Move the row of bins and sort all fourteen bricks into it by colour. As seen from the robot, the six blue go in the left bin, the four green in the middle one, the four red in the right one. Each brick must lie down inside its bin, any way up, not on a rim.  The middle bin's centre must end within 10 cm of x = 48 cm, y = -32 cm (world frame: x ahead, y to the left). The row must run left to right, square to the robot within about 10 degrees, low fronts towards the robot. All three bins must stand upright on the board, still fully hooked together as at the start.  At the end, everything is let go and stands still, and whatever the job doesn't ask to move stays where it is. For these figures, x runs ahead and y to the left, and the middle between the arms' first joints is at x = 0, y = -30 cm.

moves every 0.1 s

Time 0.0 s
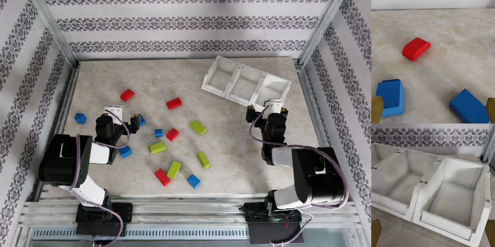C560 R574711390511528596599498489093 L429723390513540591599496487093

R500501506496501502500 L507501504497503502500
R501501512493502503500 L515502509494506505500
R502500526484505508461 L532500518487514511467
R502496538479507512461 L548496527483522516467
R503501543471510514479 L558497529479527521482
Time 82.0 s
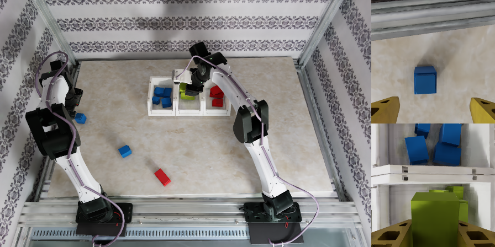C560 R495714414457588521503477597031 L377720393476596515513487598063

R507501510509515493490 L498537502492500497500
R509499517514522491490 L498551500488500496500
R507497519515522493490 L498549500488500496500
R501495519516519495490 L498540500491500496500
R495512514510513496490 L499530499493500497500
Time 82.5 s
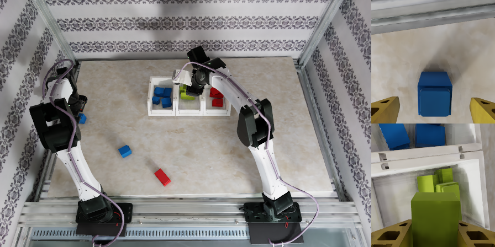C560 R499715416470588537518467593031 L377732391480598505513498599063

R491530508504507495490 L499527497494501498500
R493543504499504494490 L500529497493501497500
R495554501496502493490 L500533495492500497500
R498560500494502492490 L500526496494500498460
R500563499492502492490 L499515499496500499460
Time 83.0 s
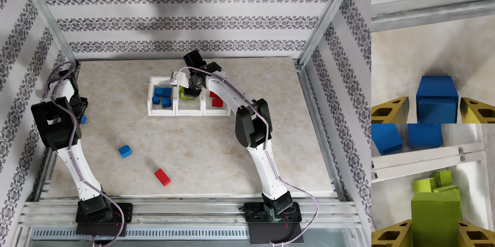C560 R498720417473588539521465592031 L377736391481598502513501599038

R505553501493503493490 L498506501499500499460
R508541503495503494490 L498501502500500500470
R508535503496503494490 L499490505503502501470
R506536502496503494490 L500478508505504502470
R505533502496503495514 L514467514507517503490
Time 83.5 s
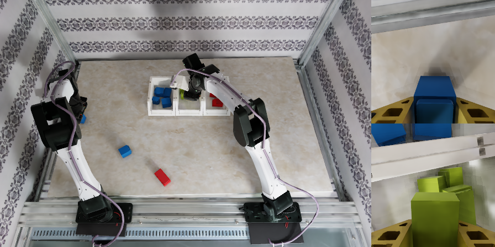C560 R498724417475589537520467592031 L377734391480598504515499599031

R505530502497503495510 L528459519508529503490
R504518503499502496509 L546466522505543503490
R503506504501502497500 L561478524501554503490
R501488502503503500500 L567490523498560504490
R499469499506504502500 L566494522497562505490
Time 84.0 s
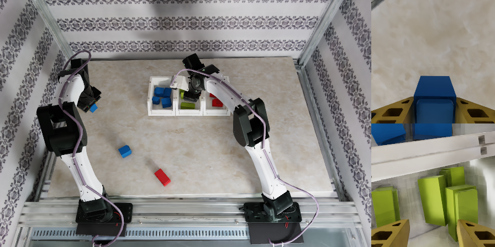C560 R498724417475589537521468592041 L392723398482597518558495581031

R494470482503508505500 L563492522499562506490
R489476466500511506500 L563487524501563507490
R480492444495515507500 L564483526503563507490
R470507430491518508500 L565480528505563507490
R468515421488520509500 L565477531507563507490
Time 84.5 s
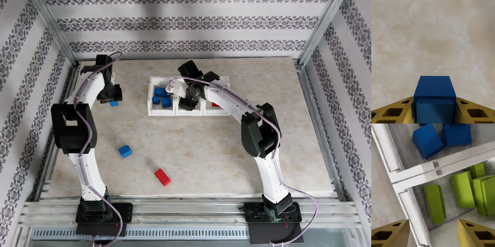C560 R495716401473589536533473590041 L416721405492596525598503519031

R470514422488522509500 L566480531507562508490
R473510426489524509519 L566485529507562509490
R473508428490525509519 L568493526506562510490
R474508427490524507511 L568502523504561511490
R474511426490523506500 L568507522503560512490
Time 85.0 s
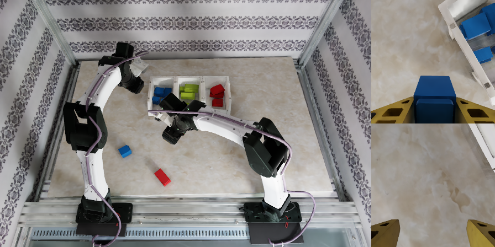C560 R482719366471592526553493585059 L440709416505592539584517449031

R475512425490522504500 L568506521505559513490
R477513425490522503500 L569504520506559513490
R479512430491521502500 L567505517506557513490
R483512435492520501500 L565508516506555512490
R491511454494518499500 L550521507502543510490
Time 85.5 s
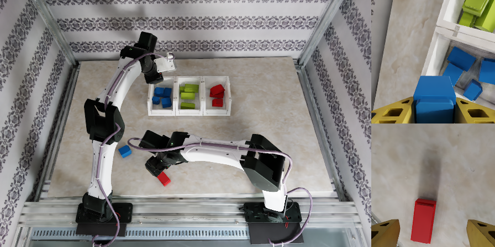C560 R470722333469594517566508574059 L466703427519588544529538412031

R498511470496515498500 L536532500497532508490
R504510488499512496500 L520534495494520506490
R508510499501508495500 L512528496494512503490
R509510503502506494500 L509522496495507501490
R509510503503504494500 L510518497496505500490
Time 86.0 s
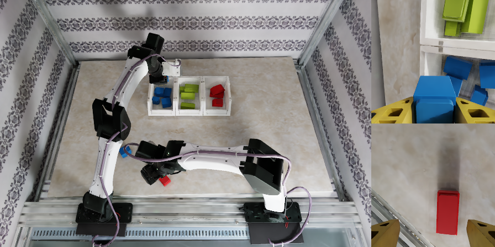C560 R467722325468594515574514566059 L472707427522589540504540408031

R509510503503503494500 L510518498496504499490
R508510503503502494500 L510517498496504499490
R507510501502501495500 L509517498496503499490
R505509500501500496500 L507514498496502499490
R504509499501500497500 L505507498
